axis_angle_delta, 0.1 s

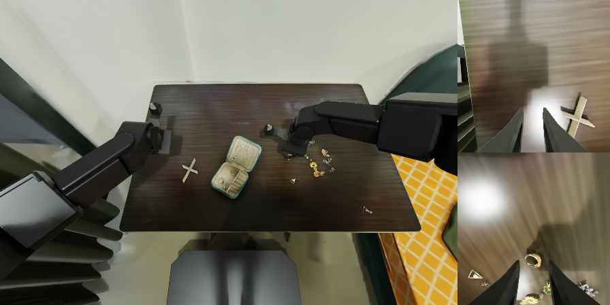R 567 -188 29, 1 1 -100, 94 -34 0, 32. L 558 230 88, 37 -3 -93, -8 -100 0, 21. Base. Camera 221 24 637, 50 0 -87, 0 -100 0

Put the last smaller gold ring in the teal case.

right position: 0.0 -0.2 -0.6; gripper: 3.4
left position: 0.0 0.0 0.0; gripper: 2.2
base: 0.0 0.0 0.0
